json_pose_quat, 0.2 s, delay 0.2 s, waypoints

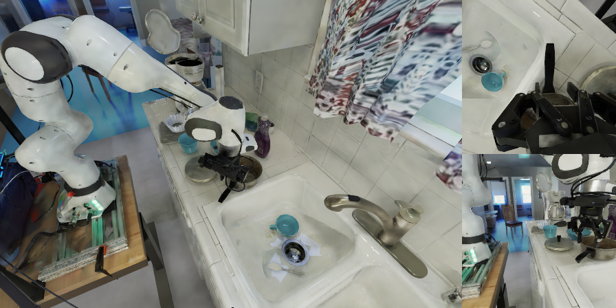R 504 -252 83, -1 1 -100, -57 82 1, 55. Camera 276 -752 739, 31 66 -68, 91 -42 0
{"arm": {"position": [0.504, -0.252, 0.083], "rotation": [0.003, 0.301, -0.954, -0.005], "gripper": 0.055}}

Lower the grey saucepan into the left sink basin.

{"arm": {"position": [0.509, -0.254, 0.052], "rotation": [0.001, 0.298, -0.955, -0.001]}}
